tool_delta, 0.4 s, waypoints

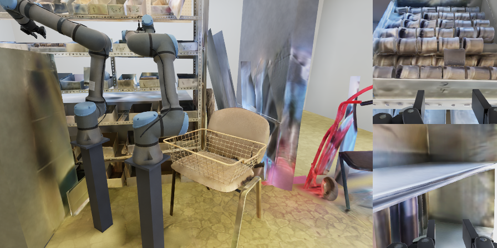R -286 -162 1759, -8 39 92, -3 -92 38, 30. L -1005 -179 1477, -12 47 88, 99 0 13, 50. Camera 647, 0 29 96, 100 0 0

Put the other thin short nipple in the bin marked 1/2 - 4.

R499540453466500500501 L500500500500500500499
